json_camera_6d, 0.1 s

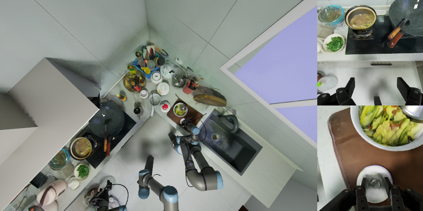R 317 204 1408, -17 -17 97, 84 -54 5, 42. L -468 689 977, -36 -22 90, 67 -74 9, 87. Camera 1453, 0 -10 -100
{"right": {"position": [0.317, 0.204, 1.408], "rotation": [-0.512, -0.827, -0.232, 0.842, -0.536, 0.053], "gripper": 0.042}, "left": {"position": [-0.468, 0.689, 0.977], "rotation": [-0.646, -0.639, -0.417, 0.670, -0.736, 0.090], "gripper": 0.087}}

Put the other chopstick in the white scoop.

{"right": {"position": [0.317, 0.203, 1.399], "rotation": [-0.512, -0.827, -0.233, 0.842, -0.536, 0.052], "gripper": 0.042}, "left": {"position": [-0.468, 0.689, 0.977], "rotation": [-0.646, -0.639, -0.417, 0.670, -0.737, 0.090], "gripper": 0.088}}
